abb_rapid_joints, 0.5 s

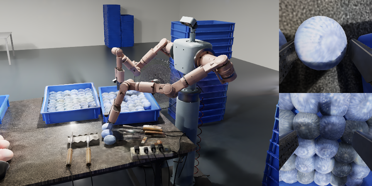R joints -53 65 90 -103 32 138 10, 428 -415 127, 1 1 -100, -1 -100 -1, 82. L joints -143 -110 141 -36 -30 63 -29, 641 47 43, 28 -28 -92, -31 -93 19, 72. Camera 986 1615 864, -32 -88 -34, -94 34 0
T_ROB_R: MoveAbsJ [-53.0,64.9,89.6,-103.0,31.5,137.6,9.7], vmax, fine, tool0;
T_ROB_R: g_MoveTo 82.0;
T_ROB_L: MoveAbsJ [-143.3,-109.5,141.1,-36.4,-29.9,63.3,-28.6], vmax, fine, tool0;
T_ROB_L: g_MoveTo 72.5;

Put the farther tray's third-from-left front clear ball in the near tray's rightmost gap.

T_ROB_L: MoveAbsJ [-148.4,-101.9,143.6,-59.3,-35.8,81.6,-37.2], vmax, fine, tool0;
T_ROB_L: g_MoveTo 72.9;
